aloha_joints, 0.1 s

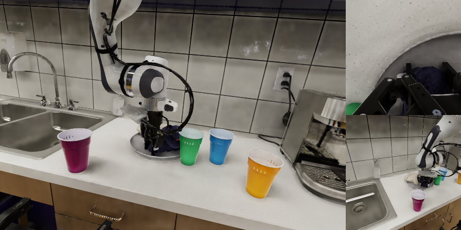R joints -6 32 -4 -123 5 155 24, 555 -93 145, 0 1 -100, 63 77 1, 47. Camera -15 -265 476, 94 16 -29, 20 -98 9
[-0.098, 0.551, -0.064, -2.149, 0.086, 2.702, 0.416, 0.54]

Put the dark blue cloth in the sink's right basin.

[-0.089, 0.516, -0.068, -2.161, 0.082, 2.680, 0.426, 0.08]
